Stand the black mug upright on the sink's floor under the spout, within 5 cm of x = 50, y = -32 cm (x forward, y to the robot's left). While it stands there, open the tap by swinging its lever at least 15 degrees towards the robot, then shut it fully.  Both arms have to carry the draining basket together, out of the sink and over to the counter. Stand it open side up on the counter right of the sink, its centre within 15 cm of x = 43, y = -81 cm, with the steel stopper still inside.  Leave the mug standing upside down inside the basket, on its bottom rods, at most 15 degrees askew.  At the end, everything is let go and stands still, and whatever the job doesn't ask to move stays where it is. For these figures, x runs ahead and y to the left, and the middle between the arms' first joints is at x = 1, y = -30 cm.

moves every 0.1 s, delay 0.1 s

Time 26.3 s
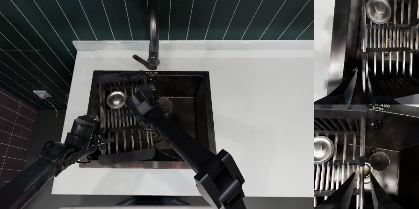C568 R486695324498586551600500504035 L444695285510590542598484512027

R498507506 L503505505
R498505506 L503505504
R498505505 L503505504
R498504504 L503503503
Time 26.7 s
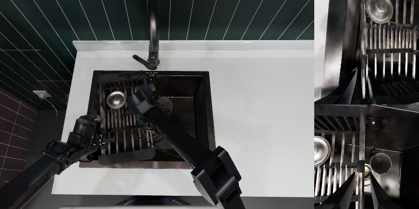C568 R486698325498586551600500504035 L445698286510590542598484512027

R498503503 L503502503
R497503504 L503502502
R498502503500499502465 L503501502501501498472
R499501502500499502465 L503500502501501498472
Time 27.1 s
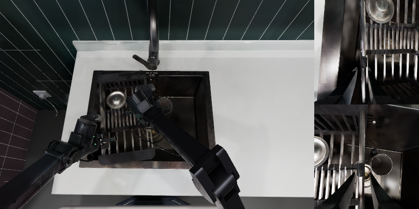C568 R486699326498586551600500504028 L445699286510590542598484512020

R499500501500499501479 L502499501501500499487
R499500501500499501491 L501500501500500500493
R499500501500499501491 L501500501500500500493
R500500501500499501491 L501500501500500500493
hold
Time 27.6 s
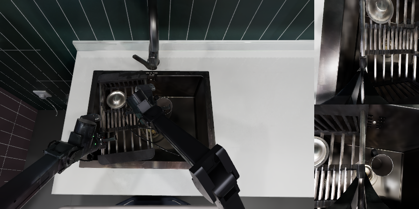C568 R486700327497586551600501504010 L445699287510590542598483512008

hold
hold
hold
hold
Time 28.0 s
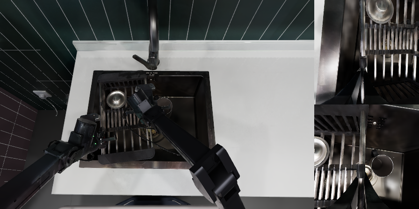C568 R486700327496586552600502504010 L445699287510590543598483513008

R499493499498500500491 L500490500498501499493
R499486499496500499491 L500481500496501499493
R500478499492500499491 L500469500493501499493
R500473501491500500491 L500462502491500500493
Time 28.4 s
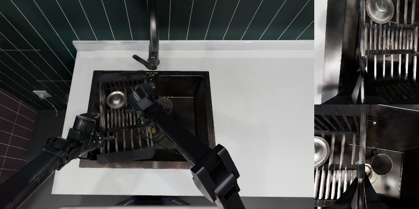C568 R486697326496588547600502505010 L445695287511592538598483514008

R500473501490501500491 L501461504491501500493
R500477499490501499491 L500465503490501499493
R500482496492501499491 L500474499492501499493
R501485494495501499491 L501480496495501499493
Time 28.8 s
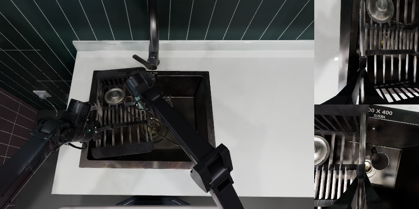C568 R486689327496594535600503504010 L445681288510596526598485516008

R500491485 L501488486
R499494478 L500493479
R498492475 L500494474
R498489477505500500491 L501493475503500499493
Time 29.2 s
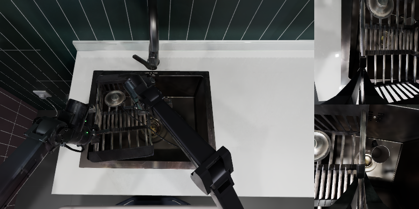C568 R486688320497596529600502504010 L445678282511597521598486516008

R502481483509501501491 L504488480507500500493
R505473488512502501491 L507483485510501501493
R512469496515503502491 L513482494513501501493
R516471500516503502491 L517484498514502501493
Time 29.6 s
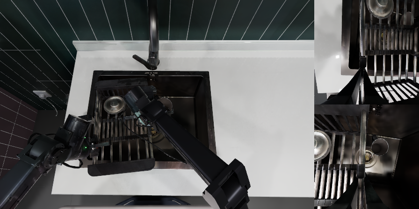C568 R488683311496594535600503503010 L446675273509596527598487514008

R522472503516503502491 L522486502514502501493
R525471504516503502491 L525485504514502501493
R530475504513504501491 L530487506511503500493
R532480504510504501491 L532489507509503500493
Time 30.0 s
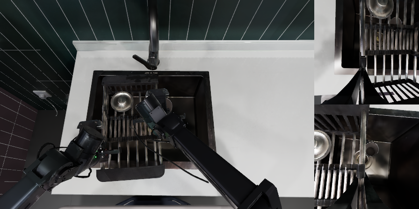C568 R498676309495588547600505500010 L455673272509592539599487508008

R533483504509504501491 L532491507507503500493
R533485503507504500491 L532492507506503500493
R533487503506504500491 L533493508504503500493
R534489503505504500491 L534494508503503499493
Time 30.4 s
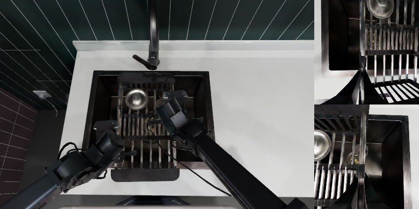C568 R512674308498586551600506494010 L467672273510590543599488502008

R521489504505502501491 L522494506503502499493
R521489504505502501491 L522493506504501497493
R527490503505503501491 L528493507505502495493
R534490502504504501491 L536493508505503493493
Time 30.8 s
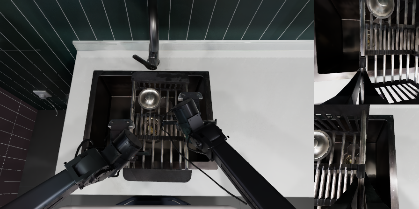C568 R523673306501585552599505491010 L477672273513589543599487497008

R522490504504503501491 L525492508504501494493
R521491504504502501491 L525491507504501493493
R528492503504503502491 L530491507503502492493
R536491503504504501491 L539491508504503491493
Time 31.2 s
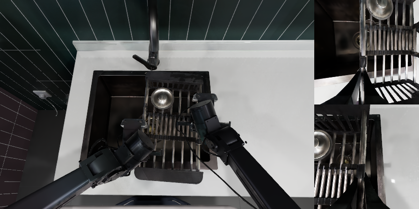C568 R535673305503585552599505487010 L487672274519588544598483493008

R522491505504503501491 L526491507504501493493
R521491505504503501491 L525491507503500493493
R527492504504503501491 L531490507503501492493
R536491502504504501491 L539490507504502490493
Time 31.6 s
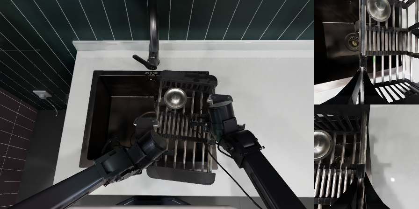C568 R546673304505585552598505483010 L497672275525586545597477489008

R521491504504503501491 L526490507503501492493
R521491505504502501491 L526490507503501493493
R528492504504503501491 L531490507503501492493
R536492503504504501491 L540490508503502490493
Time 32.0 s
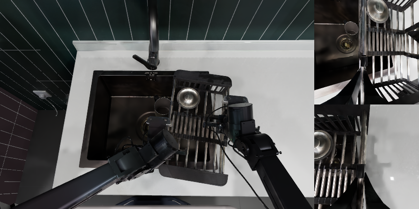C568 R558673303507585552598505479010 L508672276532583545595472485007

R521492505504503501491 L526489507502501492493
R521491505504502501491 L526489507502501492493
R528491504504503501491 L532488507502501491493
R536492503504504501491 L540488507503502489493
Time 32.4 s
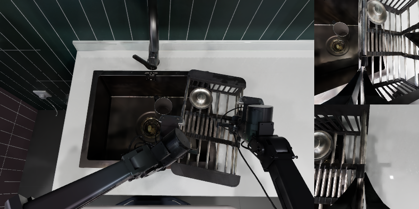C568 R569672302510585551597504474010 L518672277538581544592467481007

R536492502504504501491 L540488507502502489493
R536492503504504501491 L540487508502502489493
R536491503505504501491 L540487508502502489493
R535491504505503501491 L540487508502501489493
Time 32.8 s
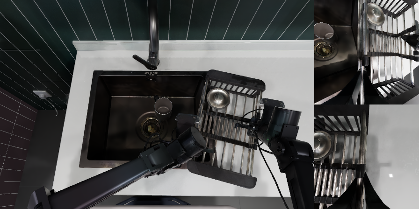C568 R584673299513585550595504468010 L532673278547578542588459476007

R535491505505503501491 L541486509502501489493
R535491506504503501491 L540485510502501489493
R534491506504503501491 L540485510502501488493
R534492505504503501491 L541484509501501488493
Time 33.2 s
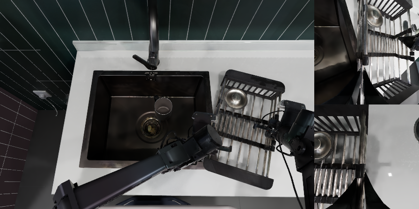C568 R599672298516585550593504463010 L546673280555574540584453472007

R535493503504503501491 L541485508501501489493
R519493505504501502491 L526484507501499491493
R513498506503500502491 L520489506500498492493
R514501507503500502491 L521493507499499492494
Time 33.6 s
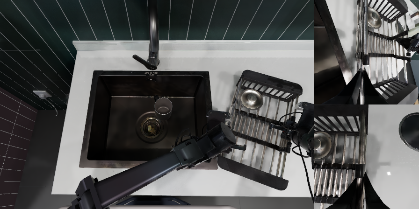C568 R611673297520585549591503459010 L558674281560570538580448470007

R516503505502500501491 L523496506499499492494
R511501506503500501491 L518493506500499493494
R504501507503499501491 L511493507500498493494
R500502508503499502491 L507494506500497493494
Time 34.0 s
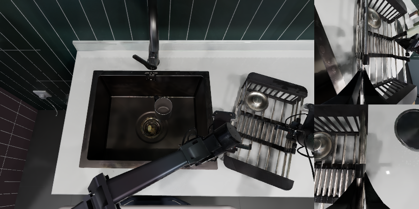C568 R617676296521586547590501457010 L564677281563569535578445470007

R499503507502499501491 L506494506500498494494
R498503506 L505495505499498495494
R499505504 L505498504499498495494
R499507503500499501491 L505500504498498495494
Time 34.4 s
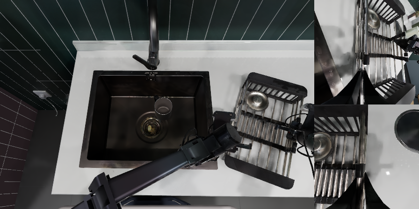C568 R618677297521585548590501457010 L565678281564568536577443471007

R498505503 L504500503498499496494
R498505501 L503502503498499497493
R497505501 L503503502498499497493
R497504501499499501525 L502503502498499497514
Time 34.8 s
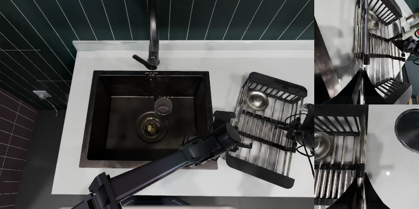C568 R619679297522585548590501457010 L566678282565566536576441471007

R496503501499499501525 L501503502498499498514
R496502501499499502519 L500502502498499499511
R498502500 L500497502
R499502500 L500495502
